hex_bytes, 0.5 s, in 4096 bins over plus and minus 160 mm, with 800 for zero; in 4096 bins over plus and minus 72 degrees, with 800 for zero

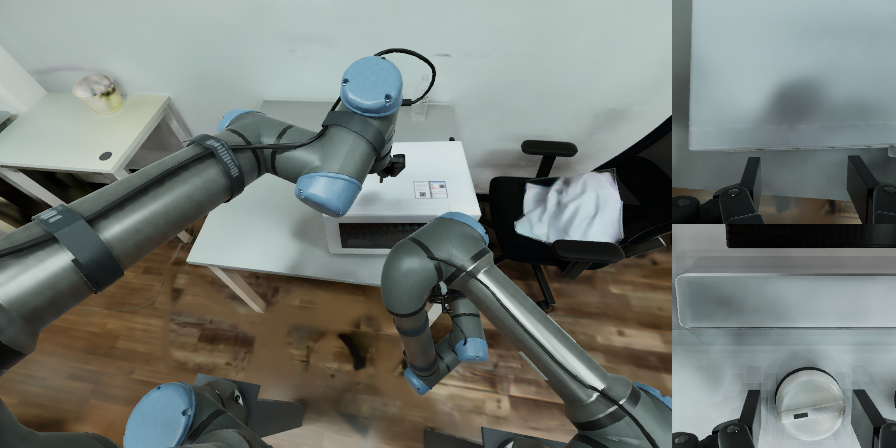R 306 817 428, 5 0 100, 0 -100 0, 52. L 37 483 441, 3 93 37, 100 0 -7, 50. Camera 919, -6 83 55, 100 8 0

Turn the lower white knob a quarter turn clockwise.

8028078158008008006C28008008008008008006D6
